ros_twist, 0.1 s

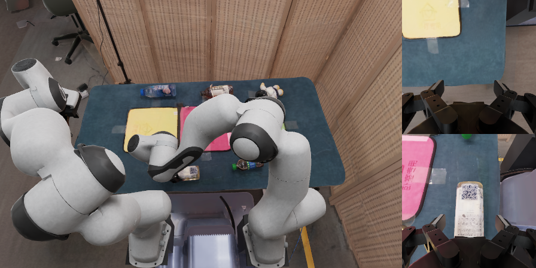R 248 125 83, 5 -46 -89, -99 -11 0, 85. L 342 550 313, -2 1 -100, -100 1 2, 85. Camera -183 23 1161, 50 1 -86, 1 -100 0

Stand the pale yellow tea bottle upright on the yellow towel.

right_twist: {linear: {x: 0.000, y: 0.000, z: 0.000}, angular: {x: 0.00, y: 0.00, z: 0.00}}
right_gripper: {position: 0.085}
left_twist: {linear: {x: -0.001, y: 0.005, z: 0.003}, angular: {x: 0.00, y: 0.00, z: 0.00}}
left_gripper: {position: 0.085}
